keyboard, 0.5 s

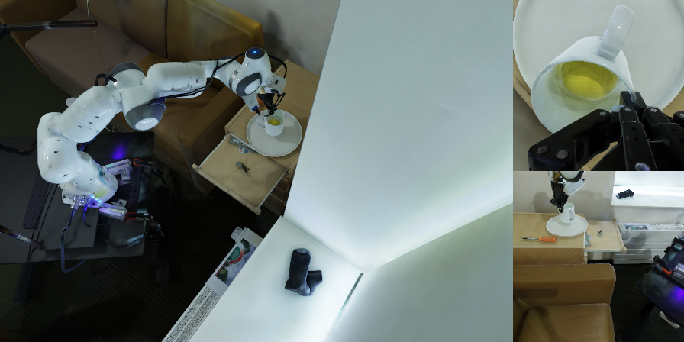R 56 1187 908, 19 98 -1, -39 8 92, 6. Camera 1354, -1 89 46, 100 1 0

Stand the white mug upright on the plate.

> x6
